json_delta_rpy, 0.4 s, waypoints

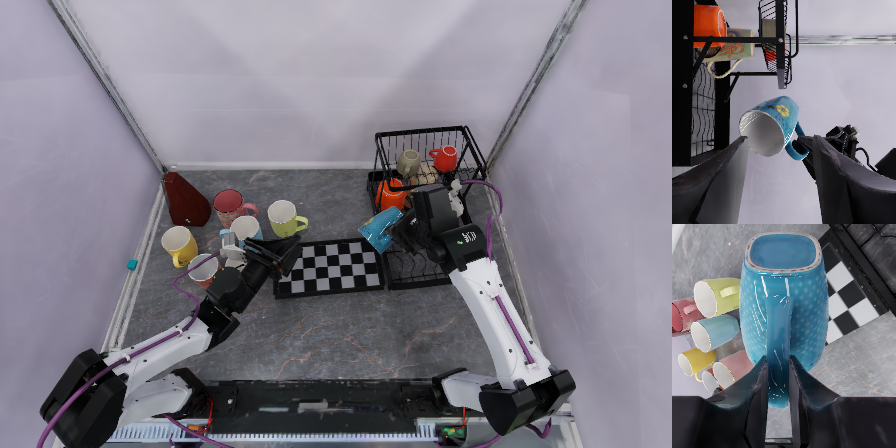R 325 -170 282, 67 16 -73, -49 -65 -59, 15. L 310 56 248, 87 -49 -1, 1 0 100, 48. Camera -94 -40 981, 53 0 -85, 0 -100 0

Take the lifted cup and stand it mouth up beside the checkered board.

{"right": {"position": {"x": 3.3, "y": 58.9, "z": 25.7}, "rotation": {"roll": 12.6, "pitch": 8.9, "yaw": -3.7}, "grip": 0.00}, "left": {"rotation": {"roll": -0.1, "pitch": -0.1, "yaw": 0.1}}}
